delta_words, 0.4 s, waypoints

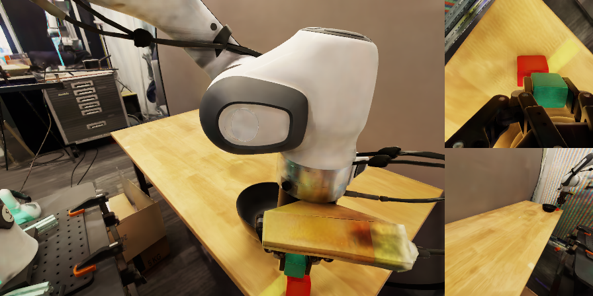R 99 349 241, -3 100 0, -98 -3 20, 32. Camera 417, -3 45 89, 100 6 0

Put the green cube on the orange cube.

R right 7 down 8 near 1 tipright 2 close 32
